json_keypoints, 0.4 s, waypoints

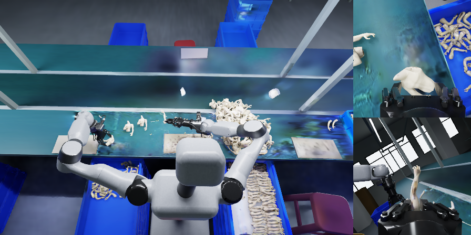R 500 120 204, 13 99 -2, 85 -13 -51, 18. L 401 537 49, -8 -22 -97, -96 29 1, 66. Camera -167 40 1332, 52 0 -85, 2 -100 1
{"right": {"points": [483.5, 1.2, 206.5, 483.3, 122.5, 214.0, 516.1, 117.7, 194.6]}, "left": {"points": [411.2, 564.0, 165.0, 360.0, 549.5, 49.1, 442.7, 524.5, 47.9]}}

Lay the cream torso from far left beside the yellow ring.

{"right": {"points": [481.5, 13.4, 210.8, 476.1, 132.4, 192.7, 496.0, 131.3, 191.1]}, "left": {"points": [424.4, 504.7, 195.4, 395.2, 481.0, 79.2, 439.8, 469.6, 79.4]}}
